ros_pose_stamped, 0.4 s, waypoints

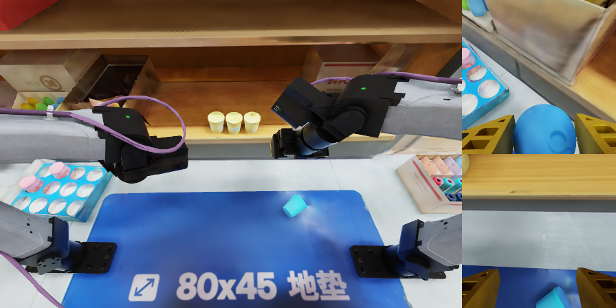R 234 -151 156, 44 7 -89, 6 -100 -5, 59. L 225 277 173, 66 55 -51, 66 -75 5, 46. Camera -82 -3 555, 60 2 -80, 1 -100 -1
right_pose: {position: {x: 0.2343, y: -0.1515, z: 0.1560}, orientation: {x: -0.973, y: -0.024, z: -0.229, w: 0.032}}
right_gripper: {position: 0.0593}
left_pose: {position: {x: 0.2251, y: 0.2768, z: 0.1731}, orientation: {x: -0.808, y: -0.319, z: -0.470, w: 0.157}}
left_gripper: {position: 0.0456}

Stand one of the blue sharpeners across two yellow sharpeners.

right_pose: {position: {x: 0.2177, y: -0.1684, z: 0.1565}, orientation: {x: -0.982, y: 0.060, z: -0.176, w: -0.003}}
right_gripper: {position: 0.0596}
left_pose: {position: {x: 0.2304, y: 0.2212, z: 0.1918}, orientation: {x: -0.835, y: -0.246, z: -0.475, w: 0.131}}
left_gripper: {position: 0.0000}
